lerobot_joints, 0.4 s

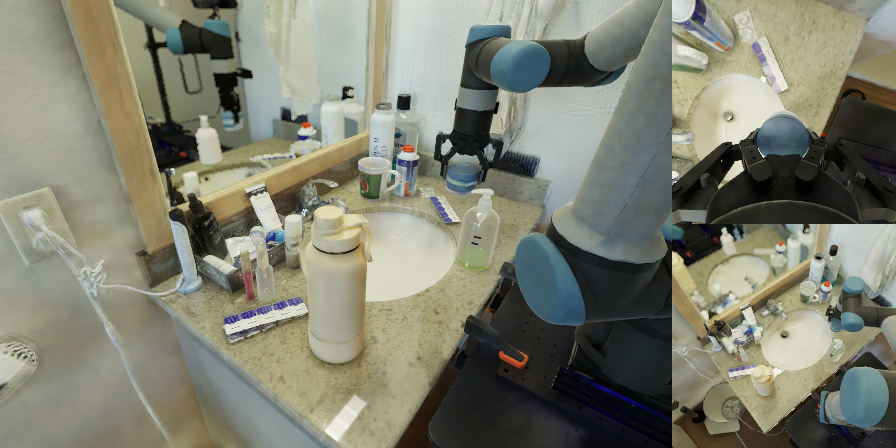R joints -227 -95 127 -122 -90 27, 369 -198 165, 0 0 -100, -96 -28 0, 68. Camera 121 582 499, 53 -67 -51, -79 -62 0
{"j1.pos": -227.0, "j2.pos": -94.9, "j3.pos": 126.9, "j4.pos": -122.1, "j5.pos": -89.9, "j6.pos": 26.9, "grip.pos": 80}

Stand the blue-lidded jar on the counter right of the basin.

{"j1.pos": -243.2, "j2.pos": -88.3, "j3.pos": 130.2, "j4.pos": -131.9, "j5.pos": -89.9, "j6.pos": 11.4, "grip.pos": 33}
